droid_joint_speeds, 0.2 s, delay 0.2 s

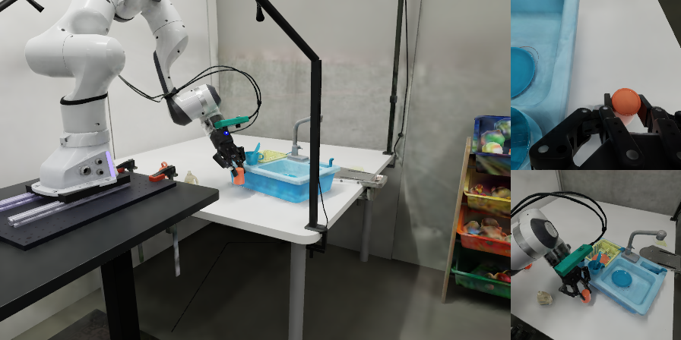R joints 23 42 -38 -134 -47 161 -37, 422 -234 98, -13 -60 -79, -97 24 -3, 35. Camera -643 -901 468, 84 47 -28, 49 -87 0

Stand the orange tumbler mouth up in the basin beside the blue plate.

[-0.99, -0.25, 1.18, -0.01, 1.20, 0.05, -1.30, 1.00]
